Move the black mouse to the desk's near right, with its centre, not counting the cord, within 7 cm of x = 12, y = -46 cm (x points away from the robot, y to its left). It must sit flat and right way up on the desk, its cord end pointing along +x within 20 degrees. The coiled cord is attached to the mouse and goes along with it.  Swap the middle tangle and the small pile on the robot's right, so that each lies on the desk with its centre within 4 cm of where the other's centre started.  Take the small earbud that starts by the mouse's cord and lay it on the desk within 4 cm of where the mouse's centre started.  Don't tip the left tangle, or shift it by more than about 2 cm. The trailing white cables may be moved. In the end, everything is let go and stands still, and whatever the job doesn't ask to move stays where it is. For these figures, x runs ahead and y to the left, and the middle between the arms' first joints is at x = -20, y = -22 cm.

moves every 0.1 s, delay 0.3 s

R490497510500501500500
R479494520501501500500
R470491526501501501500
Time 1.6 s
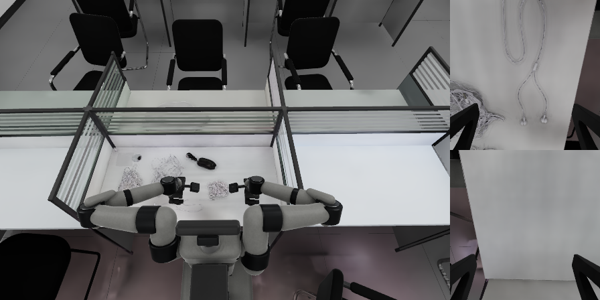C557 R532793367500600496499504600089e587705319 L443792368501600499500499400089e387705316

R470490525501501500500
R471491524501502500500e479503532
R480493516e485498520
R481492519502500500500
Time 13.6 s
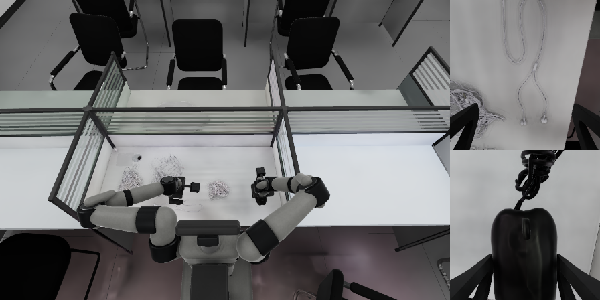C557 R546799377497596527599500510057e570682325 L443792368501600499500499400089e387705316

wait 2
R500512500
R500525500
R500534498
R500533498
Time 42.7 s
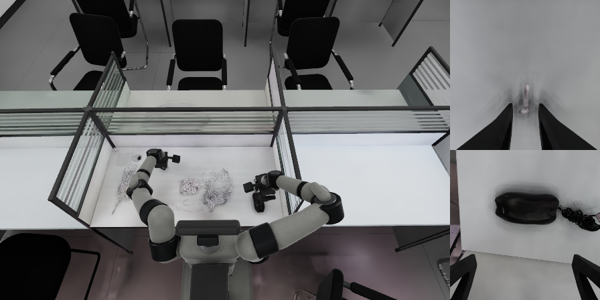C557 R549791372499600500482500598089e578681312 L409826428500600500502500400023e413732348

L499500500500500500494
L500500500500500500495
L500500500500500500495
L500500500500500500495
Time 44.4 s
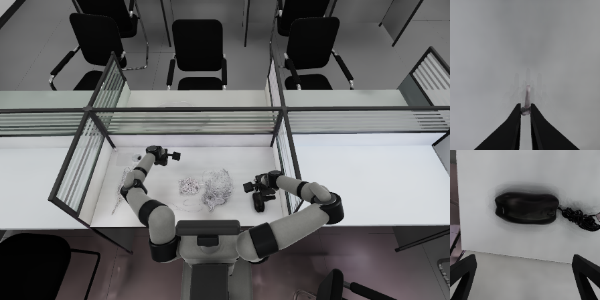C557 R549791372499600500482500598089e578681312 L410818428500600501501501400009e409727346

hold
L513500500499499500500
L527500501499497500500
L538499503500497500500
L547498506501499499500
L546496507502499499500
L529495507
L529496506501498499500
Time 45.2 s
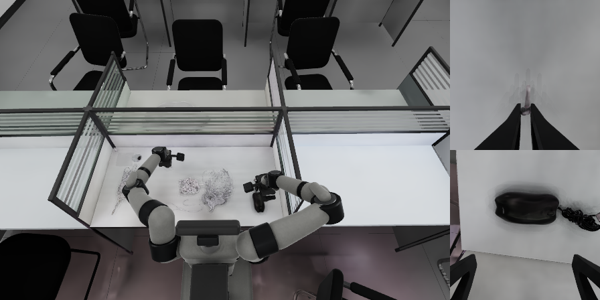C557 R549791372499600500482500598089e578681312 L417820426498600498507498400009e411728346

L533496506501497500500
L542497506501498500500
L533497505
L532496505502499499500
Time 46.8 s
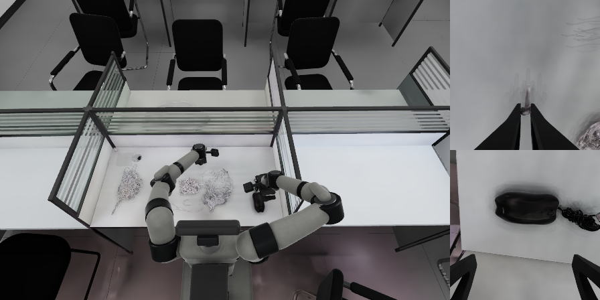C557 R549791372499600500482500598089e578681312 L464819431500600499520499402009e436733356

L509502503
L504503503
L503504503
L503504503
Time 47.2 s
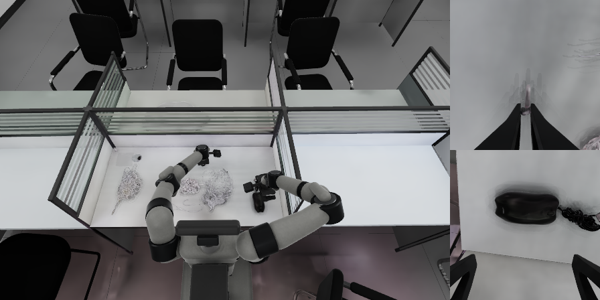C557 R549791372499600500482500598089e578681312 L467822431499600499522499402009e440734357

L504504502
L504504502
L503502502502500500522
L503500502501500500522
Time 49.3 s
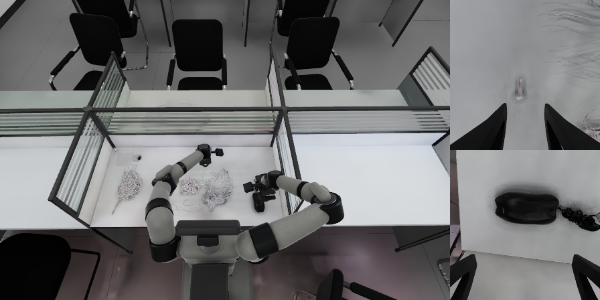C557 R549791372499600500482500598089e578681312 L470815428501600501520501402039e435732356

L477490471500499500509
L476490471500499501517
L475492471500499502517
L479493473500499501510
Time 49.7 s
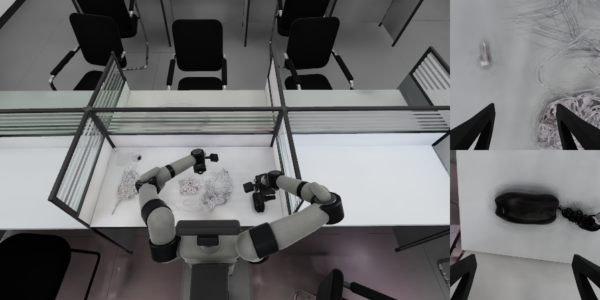C557 R549791372499600500482500598089e578681312 L463811416501600500521499402059e420729351

L485494482
L486496485499498501515
L488497484499499501515
L490497484499499500508
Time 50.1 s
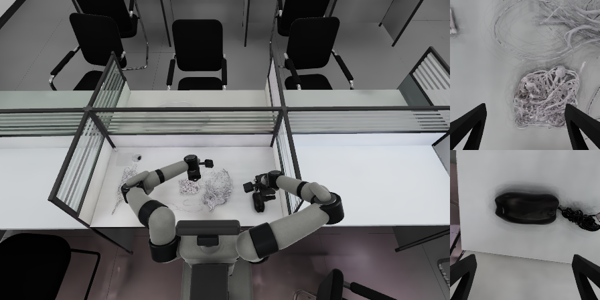C557 R549791372499600500482500598089e578681312 L457808406500600500520500402075e409726345

L490498488
L491498491
L493499492
L494499492
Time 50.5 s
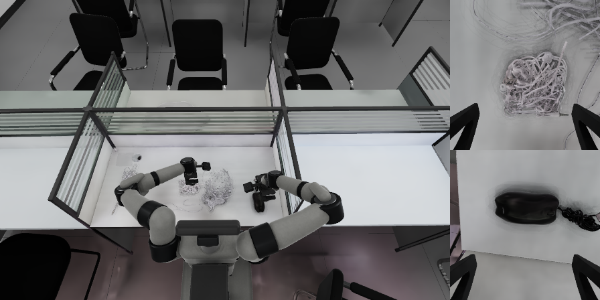C557 R549791372499600500482500598089e578681312 L454806401500600500521500402089e405724341

L495500492
L495501492
L495501492
L495501492
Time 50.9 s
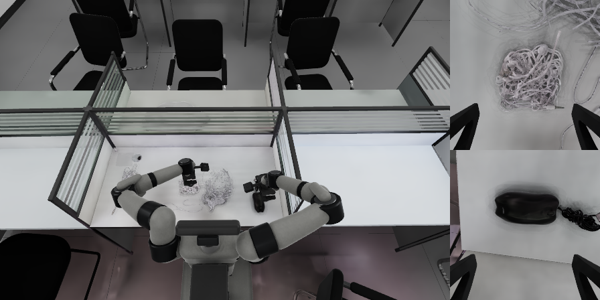C557 R549791372499600500482500598089e578681312 L452805399500600501521501402089e403723340

L495501494
L497502495
L497502496
L498502496
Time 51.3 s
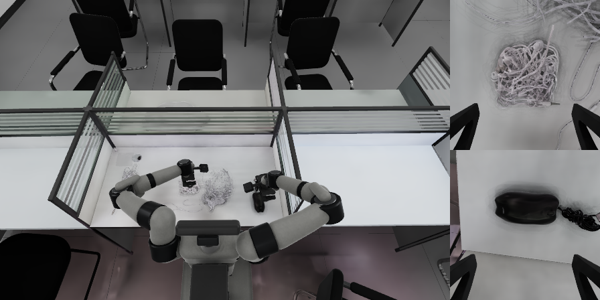C557 R549791372499600500482500598089e578681312 L451805397500600501521501402089e402722339

L498502496
L498502496
L498501497
hold
hold
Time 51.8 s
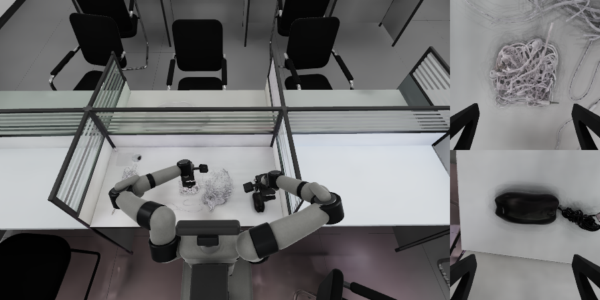C557 R549791372499600500482500598089e578681312 L451805396500600500522500402089e401722338

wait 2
L501510500
L503519501
L504528500
L506530501501502500500
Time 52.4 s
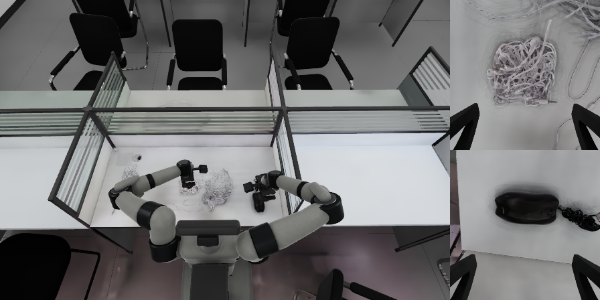C557 R549791372499600500482500598089e578681312 L450805396500600500522500402089e401723338

L506526501
L504521501
L504515503
L504513503
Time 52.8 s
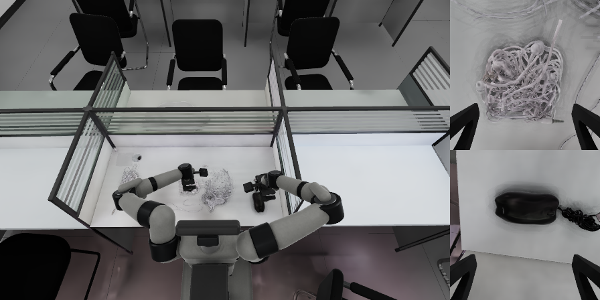C557 R549791372499600500482500598089e578681312 L450815395499600500523500403089e403728339

L504511503
L503510503
L503507503
L503505503
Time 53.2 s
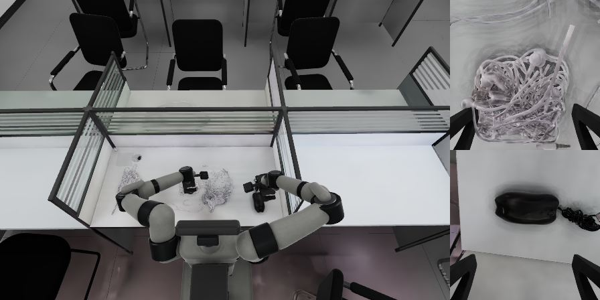C557 R549791372499600500482500598089e578681312 L450822395499600499522500403089e404732339

L503502504501501499494
L503500504501501499494
L503499504501501499489
L503499504501501500489
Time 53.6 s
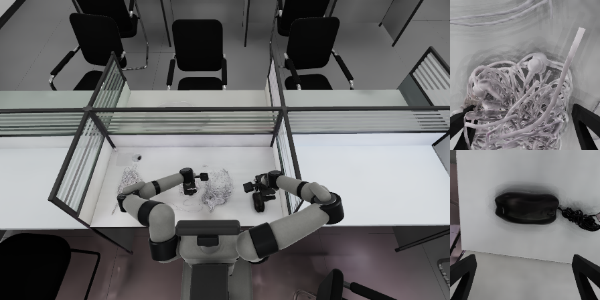C557 R549791372499600500482500598089e578681312 L450825394499600499522499403088e405734339

L503499504501501500489
L502499503500500500489
L501499502500500500489
L500499502500500500494
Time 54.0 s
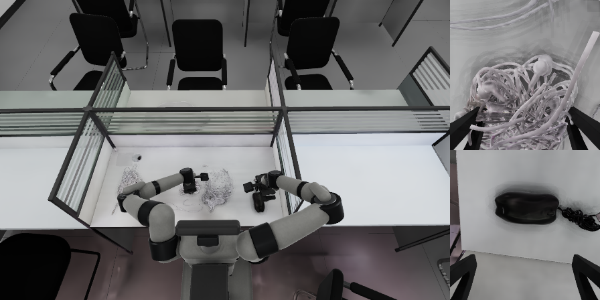C557 R549791372499600500482500598089e578681312 L451825395499600499522500402073e405734339

L500500501500500500494
L501492500500500500494
L501483500500500500504
L499471500
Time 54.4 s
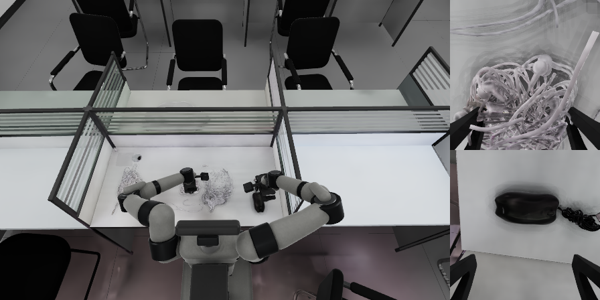C557 R549791372499600500482500598089e578681312 L451825395499600500522500402073e405734339

L496465501
L494478500
L496493499
L497501496
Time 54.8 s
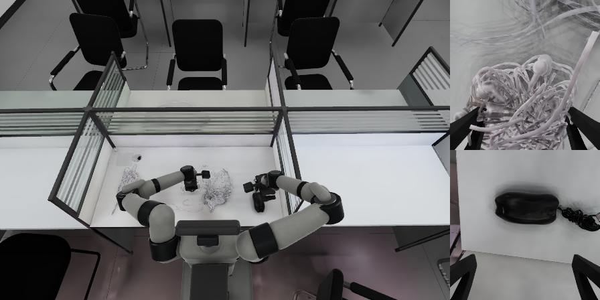C557 R549791372499600500482500598089e578681312 L453818396500600500521500402073e404731339

L497502495
L497502495
L497502495
L497501497
L499500498
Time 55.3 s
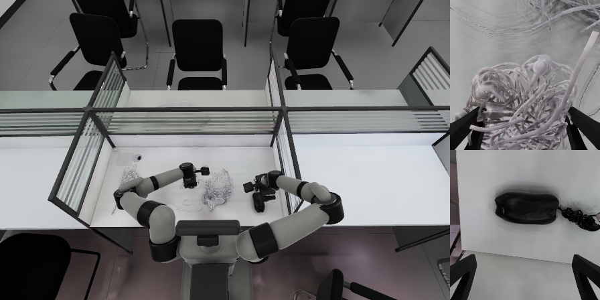C557 R549791372499600500482500598089e578681312 L452813397499600502521502402073e404727340

hold
hold
hold
hold
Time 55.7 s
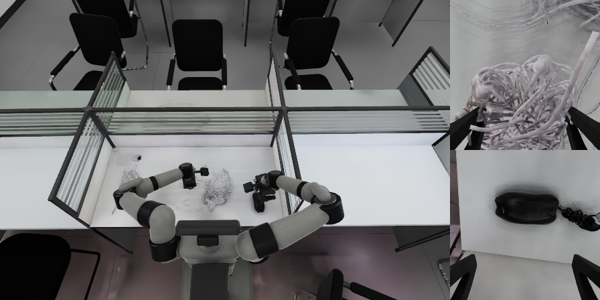C557 R549791372499600500482500598089e578681312 L451813397499600501521501402073e403727339

L488500506
L477501512
L467500519
L464498522
L466497522
L466496522
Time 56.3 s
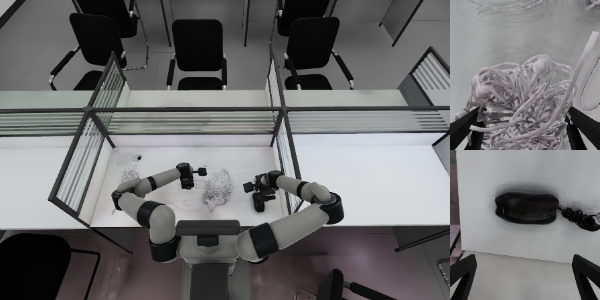C557 R549791372499600500482500598089e578681312 L447815397500600498521498402073e402726338

L466496522
L466496522
L466499522
L469501520
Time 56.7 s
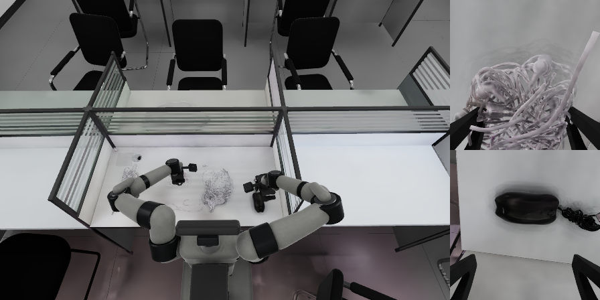C557 R549791372499600500482500598089e578681312 L434815404500600498522498402073e400724337

L473502517
L484502511
L493509505
L500514503
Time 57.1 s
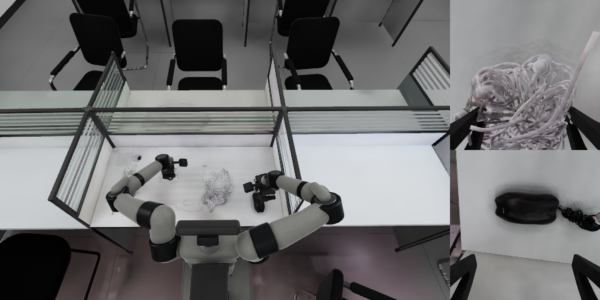C557 R549791372499600500482500598089e578681312 L420815412499600500522500402072e399724336

L503515503
L503512504
L501507506
L501505506
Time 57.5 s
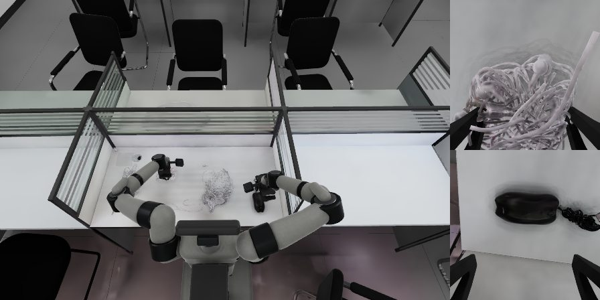C557 R549791372499600500482500598089e578681312 L416818412499600498523499403072e399725337

L502503505
L503503504
L503504505
L501505505
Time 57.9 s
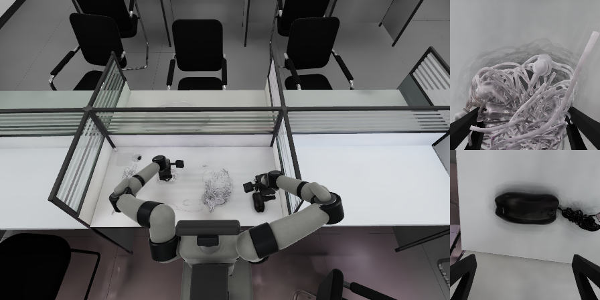C557 R549791372499600500482500598089e578681312 L416822412499600498523498403072e400728337

L502505504
L502503504
L502501505502501499518
L502499506502501499518
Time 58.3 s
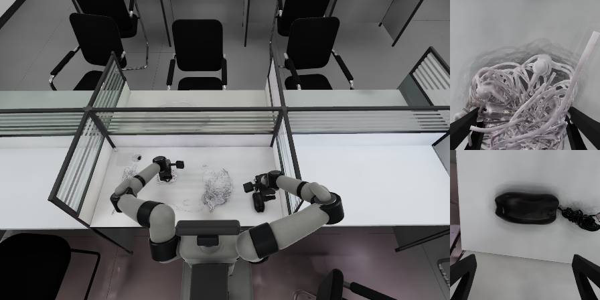C557 R549791372499600500482500598089e578681312 L416824412499600498523498403072e401729338

L501499505501501500512
L501499503
L502499504
L502499503
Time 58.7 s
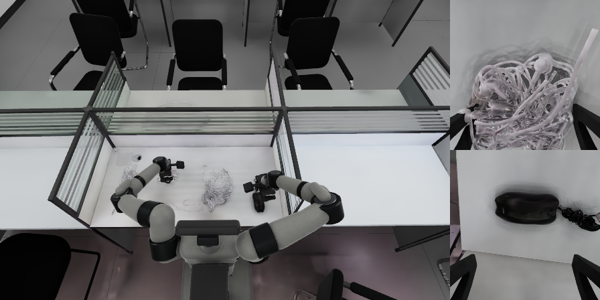C557 R549791372499600500482500598089e578681312 L416824413499600499522499403088e401729338

L502499502
hold
hold
hold
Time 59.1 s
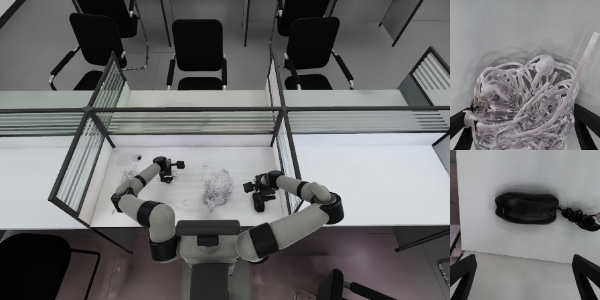C557 R549791372499600500482500598089e578681312 L416824413499600499522499402088e401729338

L499488501
L499476500
L500460498
L495452495
L493453486
L493456478
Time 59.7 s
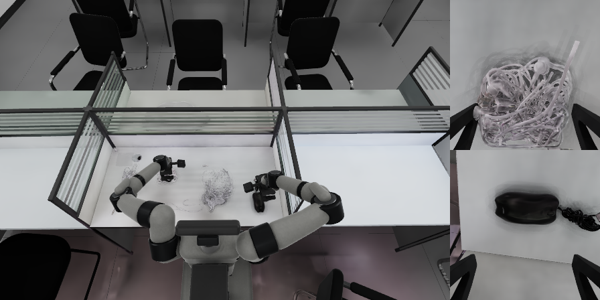C557 R549791372499600500482500598089e578681312 L418819413500600499520499402088e400726337

L494475483
L494492493
L495501497
L498503496
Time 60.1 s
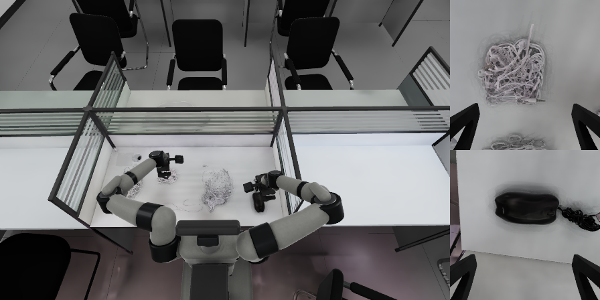C557 R549791372499600500482500598089e578681312 L418802409500600501520501402088e395715332

L498503496
L498503496
L499502496
L500502497
hold
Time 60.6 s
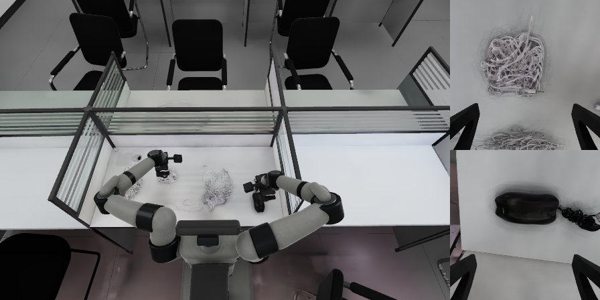C557 R549791372499600500482500598089e578681312 L417800409499600501521501402088e394713331

hold
hold
hold
hold
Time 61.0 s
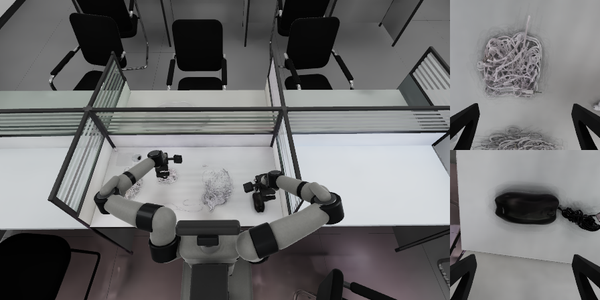C557 R549791372499600500482500598089e578681312 L417800408499600500521500402088e394713331

hold
hold
hold
hold
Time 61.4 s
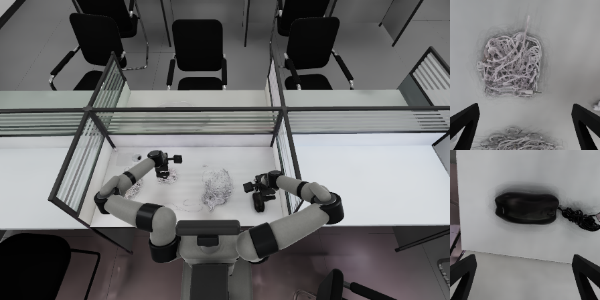C557 R549791372499600500482500598089e578681312 L417800408499600500521500402088e394713331

hold
hold
hold
hold
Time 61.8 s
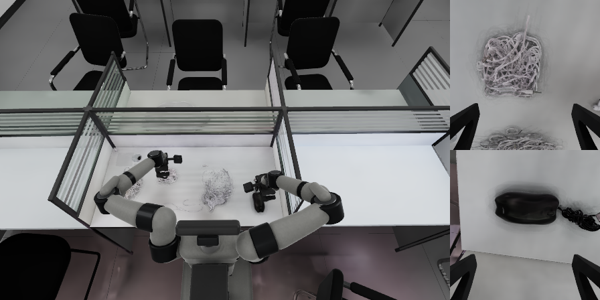C557 R549791372499600500482500598089e578681312 L417800408499600500521500402088e394713331

hold
hold
hold
hold
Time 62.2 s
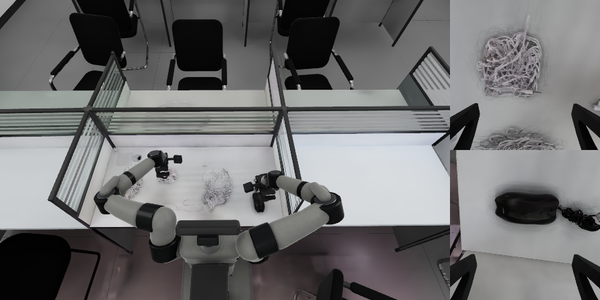C557 R549791372499600500482500598089e578681312 L417800408499600500521500402088e394713331

done
